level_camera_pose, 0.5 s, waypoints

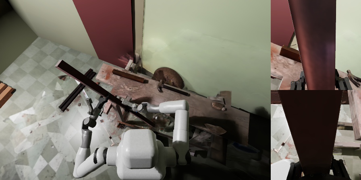R -110 1215 337, -62 73 27, 36 -4 93, 46. L -254 970 383, 39 2 92, 80 -51 -32, 53. Camera 1174, -1 92 40, 100 1 0
R473804334438573527536496593046 L437742346539502592580449468053

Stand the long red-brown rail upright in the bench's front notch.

R472827334418547533537498593000 L458756339539504592590479463052
